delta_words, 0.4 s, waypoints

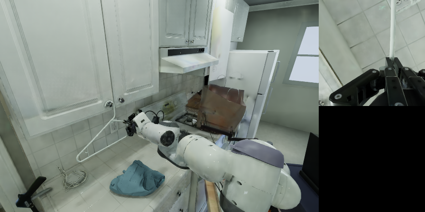R -196 415 761, -69 15 71, -22 88 -41, 7. Camera 777, 0 38 92, 100 0 0

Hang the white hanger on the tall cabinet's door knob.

R right 5 down 3 tipaway 0 close 7
